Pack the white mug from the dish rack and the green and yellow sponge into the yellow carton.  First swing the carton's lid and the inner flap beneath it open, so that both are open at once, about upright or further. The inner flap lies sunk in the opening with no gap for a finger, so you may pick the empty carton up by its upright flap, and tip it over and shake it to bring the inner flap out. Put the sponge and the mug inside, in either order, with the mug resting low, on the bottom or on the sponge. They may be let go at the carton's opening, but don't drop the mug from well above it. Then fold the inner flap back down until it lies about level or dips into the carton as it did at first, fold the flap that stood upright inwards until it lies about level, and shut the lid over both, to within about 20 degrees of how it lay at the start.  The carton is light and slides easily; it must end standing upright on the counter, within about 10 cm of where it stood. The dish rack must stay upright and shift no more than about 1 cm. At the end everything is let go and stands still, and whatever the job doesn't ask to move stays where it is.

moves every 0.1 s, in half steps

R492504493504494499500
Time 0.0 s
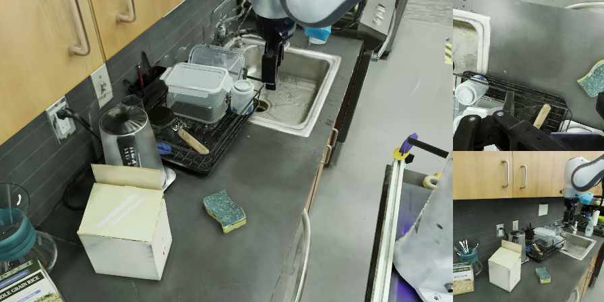C544 R527613426510597521475523406089e615511349

R484506484509488499500
R464516464522474499500
R447524447532462501500
R435532431538452501500
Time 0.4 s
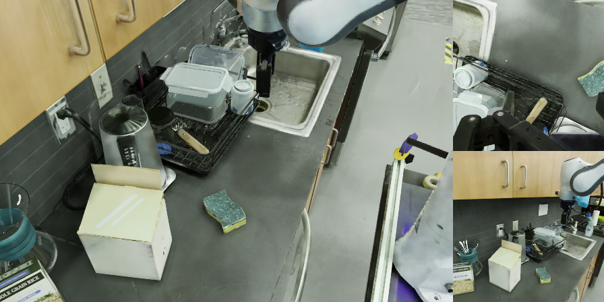C544 R520615422508595531488532406089e615511348

R432534421542448500500
R433532419544446501500
R433530419544446503500
R432530421544446503500
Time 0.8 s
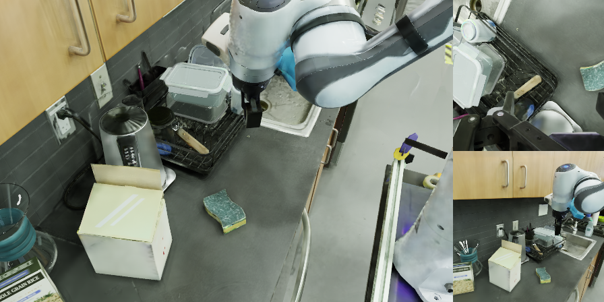C544 R509620410496585553514553416089e613511345

R431532420544446503500
R428534422542444500500
R425536423540444499500
R422538426540446499500
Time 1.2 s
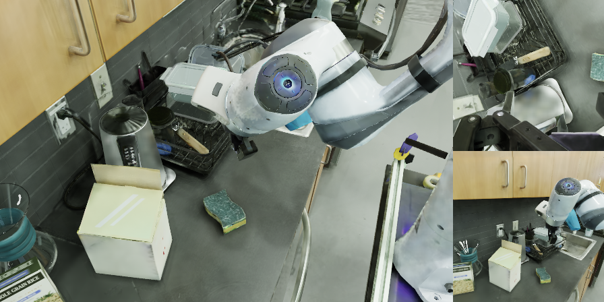C544 R498624397478570568537571439089e607510344

R420538425540446501500
R418544426540446501500
R416546432540448499500
R415558440540448499500
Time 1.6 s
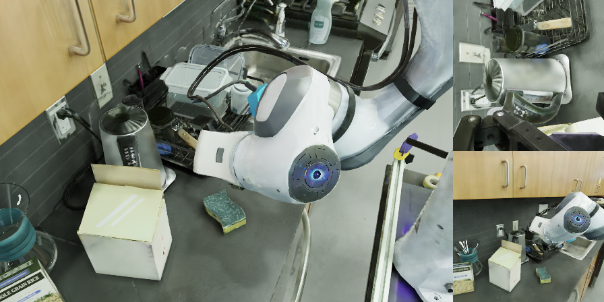C544 R488630386457554572552580470089e596511346

R412574443540448499500
R415586447538450501500
R417596447535450502500
R431584455527460501500
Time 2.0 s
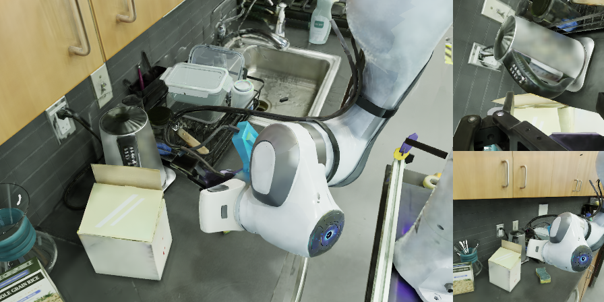C544 R478641379438539568556583503089e579514354

R444570461518470502500
R460542475510484501500
R471518486505492504500
R481502493502496505500
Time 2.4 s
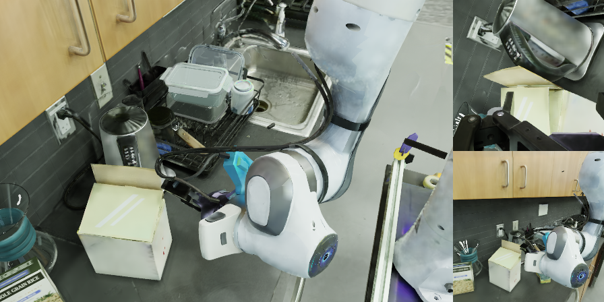C544 R473649375433536565556582513089e567519360

R486494497
R490492499
R492492499
R492494497
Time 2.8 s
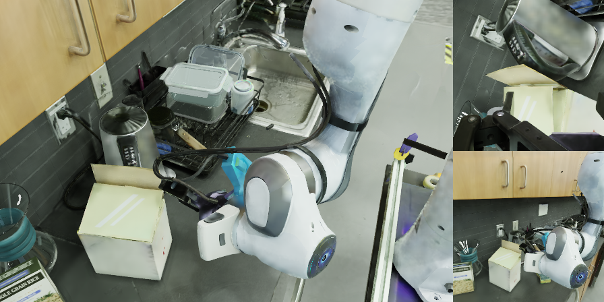C544 R472648375432535564555582514089e566519360

R496496499
hold
hold
hold
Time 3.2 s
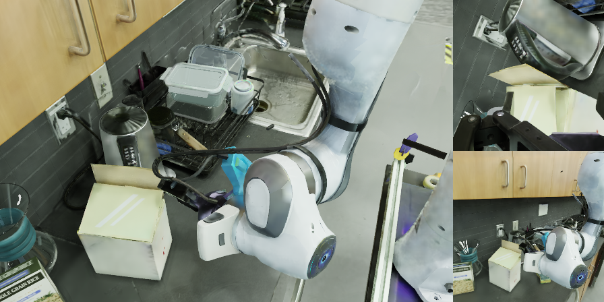C544 R472648375431534564554583514089e566520360

hold
R496504501
R489506502
R473512503
R460518505501502498500
R454522505
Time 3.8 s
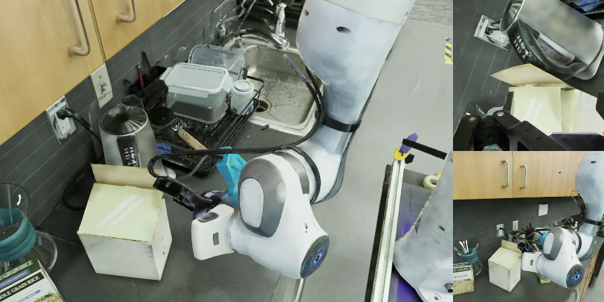C544 R468648375431533564553583514089e564521361

R452524504
R454522505
R458518506
R458512506
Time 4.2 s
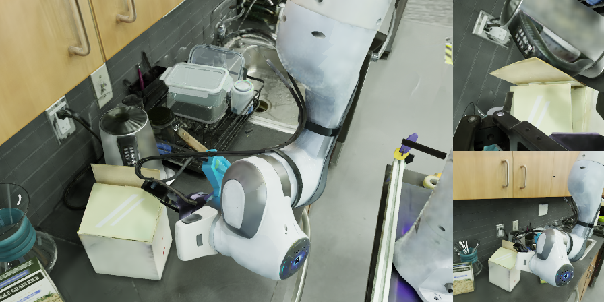C544 R462650376431534564553584513089e559524364

R455508507
R456506506
R458506504
R468506501
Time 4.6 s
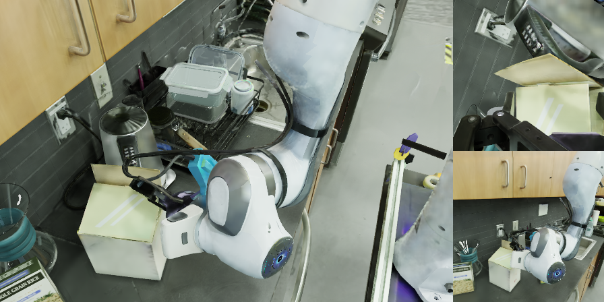C544 R457650378431533565553584513089e556526365

R477504500
R486496497500500494500
R491486495500500494500
R495472490500498494500
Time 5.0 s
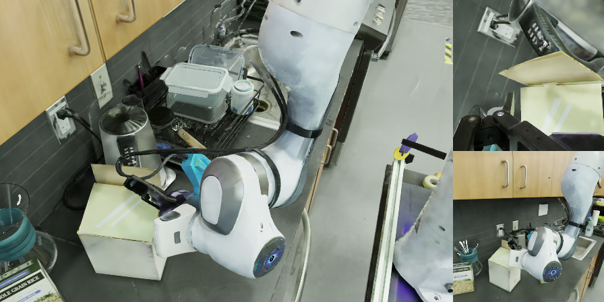C544 R454649378431532565552584514089e556527365

R498460487500500494500
R501448479500500494500
R503438473498500493500
R502432465498498493500
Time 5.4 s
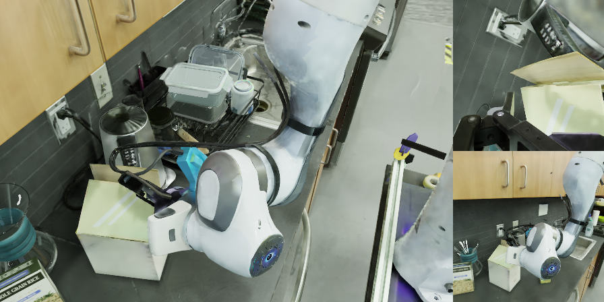C544 R453644375431532565552584514089e559524363

R503432461498498493500
R504434453500500494500
R504440446501500492500
R502450439501500492500
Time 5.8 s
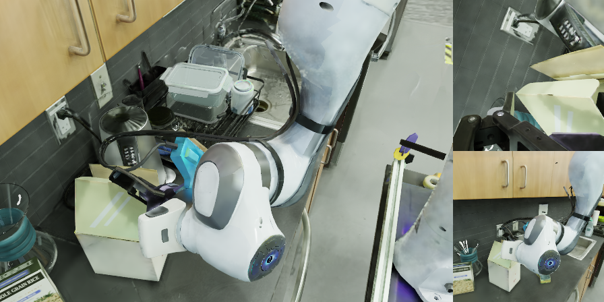C544 R452635369432532565552584514089e563521359

R500458439498498493500
R501470449498498493500
R501478462500500494500
R504486478500500494500
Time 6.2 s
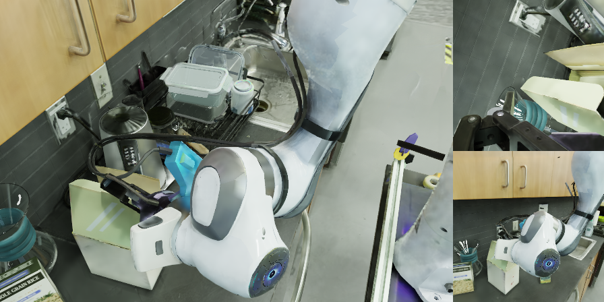C544 R451631361431532565552584514089e565520357

R504490489500500494500
R506492496500502494500
R507492498501502492500
R507492498501502492500
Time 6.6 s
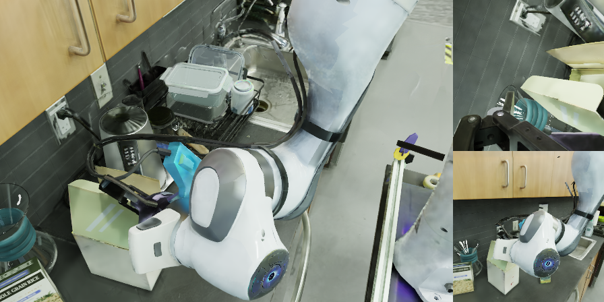C544 R451631361431533565553584514089e565520356

R507492498500500494500
R505494498
R504496499
R504498501
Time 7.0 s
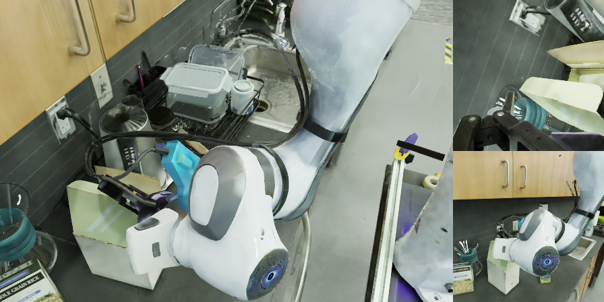C544 R451630360432534565554583514089e566519356

R503500503
R503502503
R503502503
R504502501
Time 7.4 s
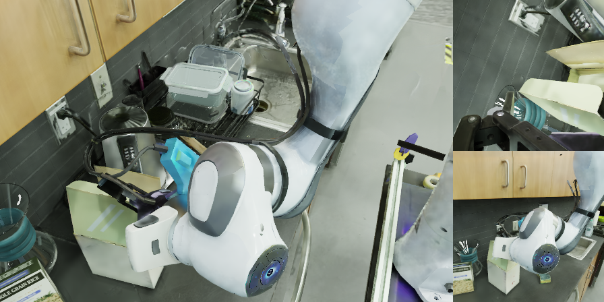C544 R451630360432535565555583513089e567519356

R504502499
hold
hold
hold
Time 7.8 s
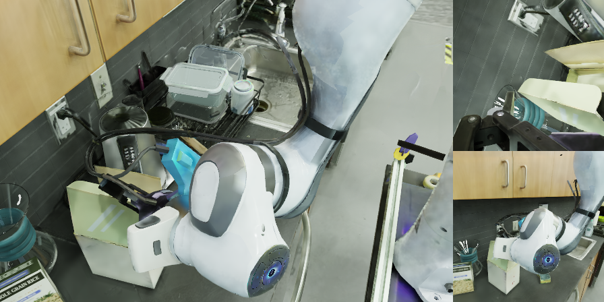C544 R452630360432535565555582514089e567519356

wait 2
R506498500495504502500
R511498500490506503500
R527494501479514505500
R540492501468520508500
R548486502458526511480
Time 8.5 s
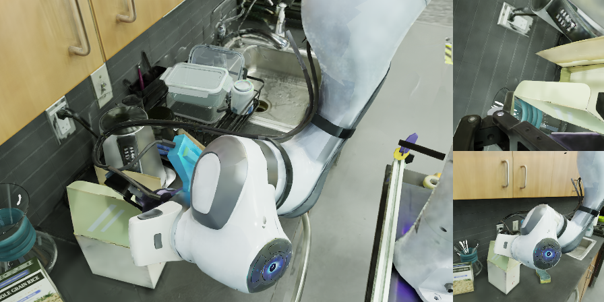C544 R455630360436541565555584501087e570517355

R550482503453528513480
R547478506450530514465
R542476508448532516474
R537476511445534517465
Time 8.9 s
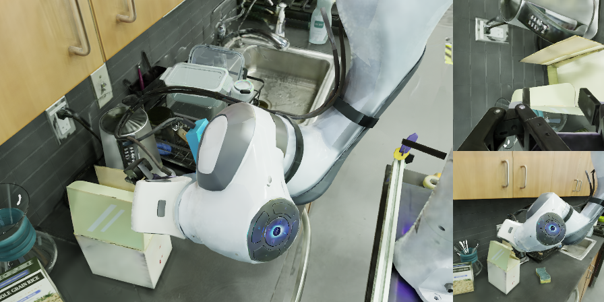C544 R461628360443555562548583471053e580513352

R532478511445534517474
R527480514446536515475
R522484516446536515484
R506492519444536514488
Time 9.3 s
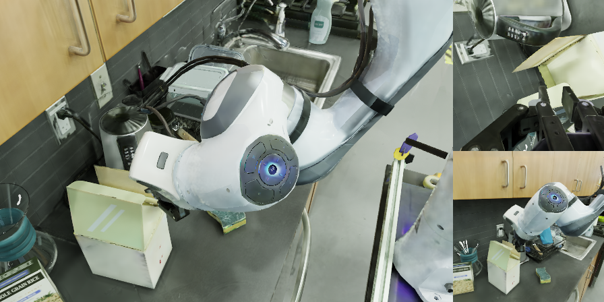C544 R465626362449568553535573441022e588511350

R491498525444536514495
R477506530444536514492
R464512530443534512500
R453514530443534512492
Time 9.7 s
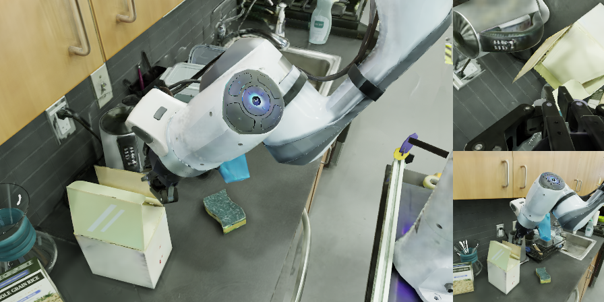C544 R463625365452578541518554418012e589511351

R445518529443534512495
R439524529444532510492
R437530529442532507495
R437532529442530507493
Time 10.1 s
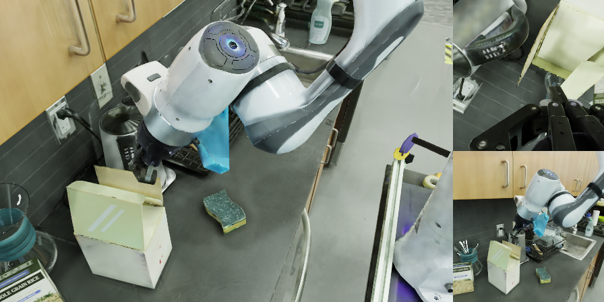C544 R457625370452584525498528404003e585512356

R437534529444530508500
R438546527451526506500
R439558523456522506500
R438578514465516503500
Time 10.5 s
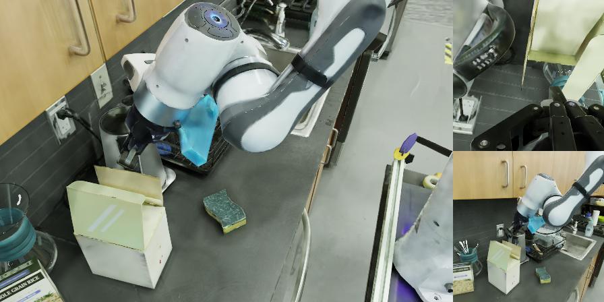C544 R450628374449585512483503402000e578515362

R437594505470510500500
R438594484477506498500
R437588467482506498500
R441570439489504496500
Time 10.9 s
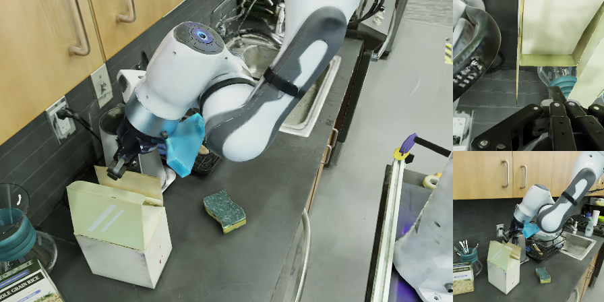C544 R444637372448585504479492402000e569519368

R445552417495502496500
R449538404
R454530401
R460536408505504493500
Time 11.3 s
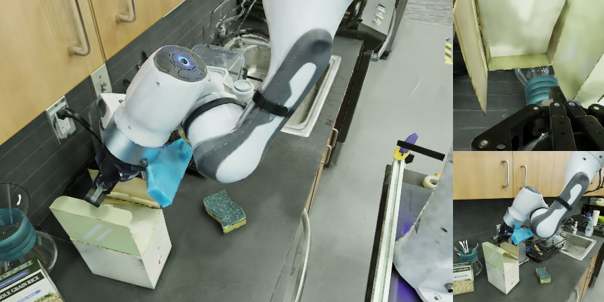C544 R437638357446584501480489403000e563522364

R464544415508508490500
R469562425510508489500
R468574434512508489500
R473576457512506491500
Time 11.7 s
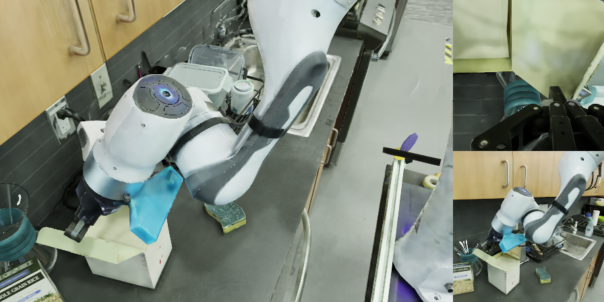C544 R434641343447585503478490403000e558524357

R475574474512506491500
R480562495509506493500
R485550507509504493500
R489540513509504493500
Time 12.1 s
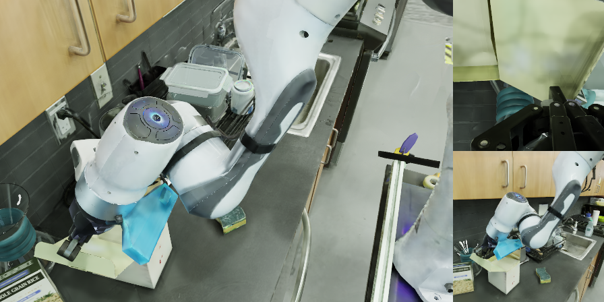C544 R432645339448585504477491403000e555526355

R493536514511504493500
R495536513509504493500
R496538511509504493500
R495532507506502494500
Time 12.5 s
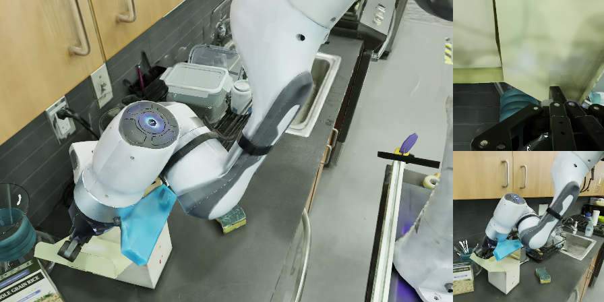C544 R432648341450586507476493403000e553527354

R494524504506500496500
R495512502
R499504504
R501498503
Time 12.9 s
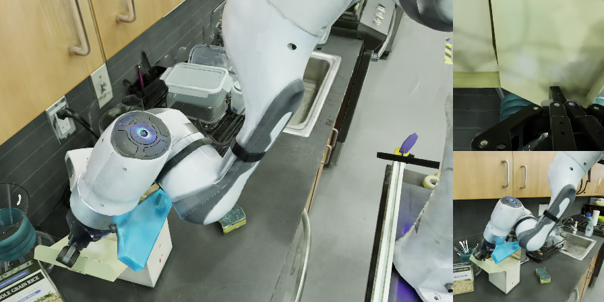C544 R431650341451587508476496403000e551529354

R503496503
R506498502
R506498502
R506498500
R504498499
R504498499
R504498499
R504498499
R504498499
R504498499
R504498499
R504498499
R504498499
R504498499
R504498499
hold
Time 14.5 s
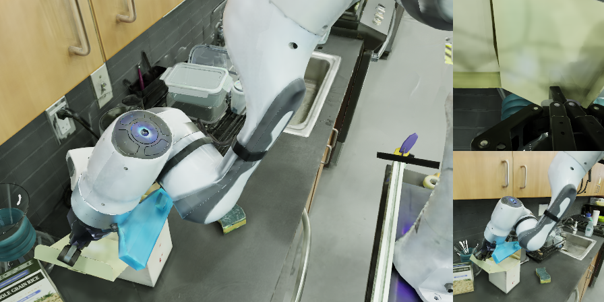C544 R431650341451587509476496403000e552529354

hold
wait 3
R503502497
R506504496500502500500
R516508491502504501500
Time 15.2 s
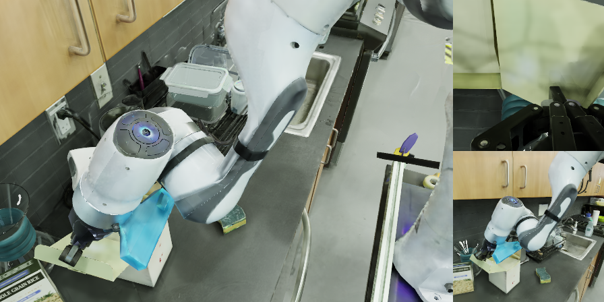C544 R432650341451587509476496403000e552528354

R524510485502506501500
R533514480503506499500
R537516479503506499500
R538516482
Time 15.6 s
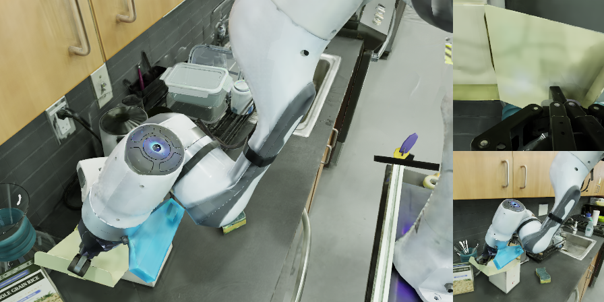C544 R437653338452587511474497404000e553528351

R538514484
R530510487
R520506490
R511502493
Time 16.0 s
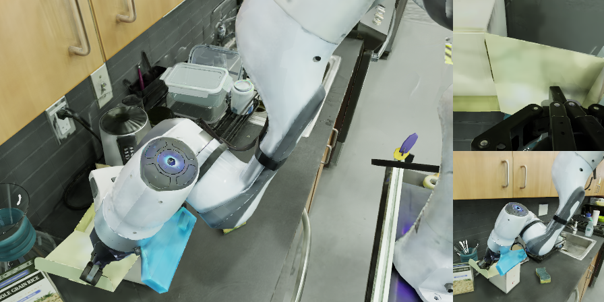C544 R441655337453587512473499404000e554527349

R504500495
hold
R499498496
R499498496
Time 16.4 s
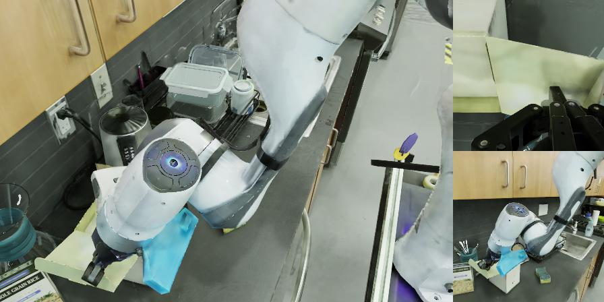C544 R442655337452587513472499404000e554526348

R499498496
R499498496
hold
hold
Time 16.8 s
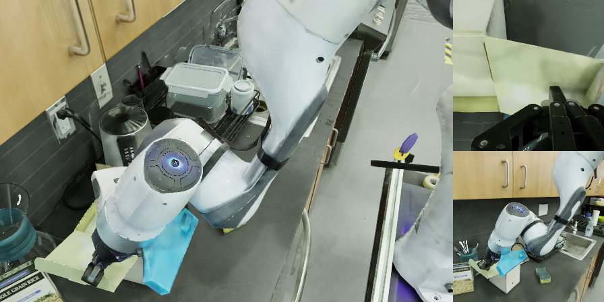C544 R441654336452587512472498404000e554526348

hold
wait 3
R500504500
R498506499
R498512499
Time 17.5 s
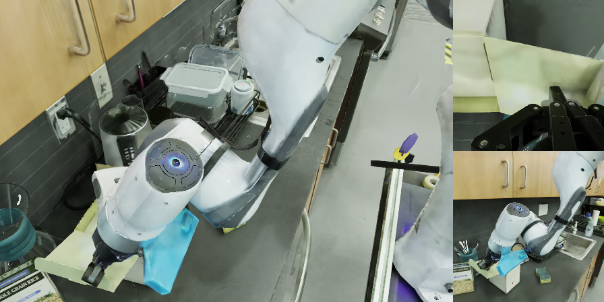C544 R442655336452587512472498404000e554526348

R497518497501500498500
R497518497
R495524496
R493528495501502496500
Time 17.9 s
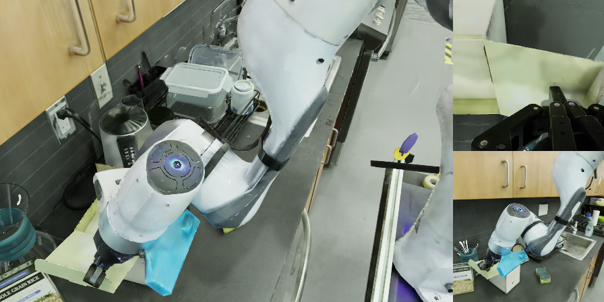C544 R442655336452587512472498404000e554527348

R493530495
R489530496
R487532495501502496500
R484530497
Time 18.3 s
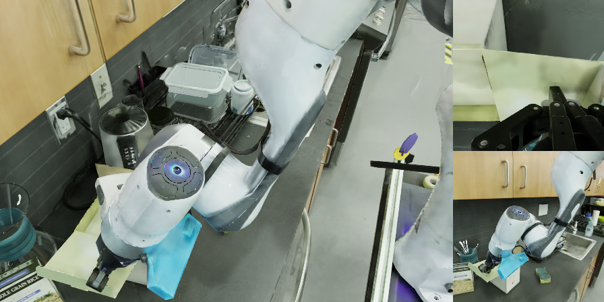C544 R443658335453588512472499404000e553527348

R484532497
R480532497
R480530497
R477530498
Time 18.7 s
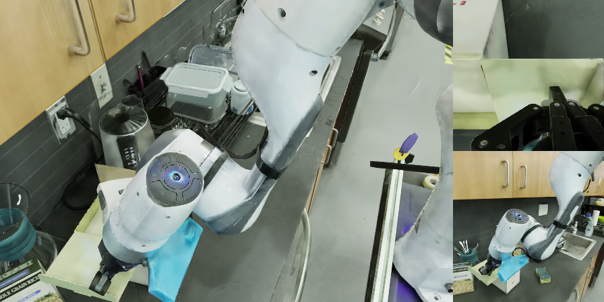C544 R444661335455588513472499404000e552528347

R477530498501500498500
R477528498
R477530498
R478530501
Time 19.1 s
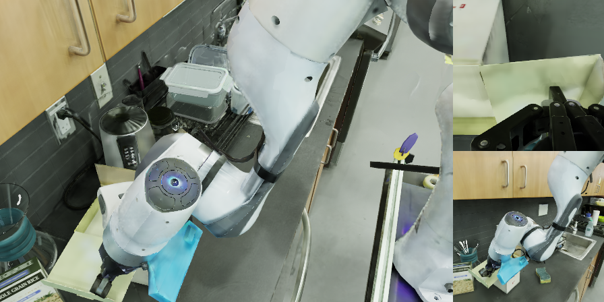C544 R444663336455589513471500404000e550530347

R478530501
R478532501
R478532501
R479528499
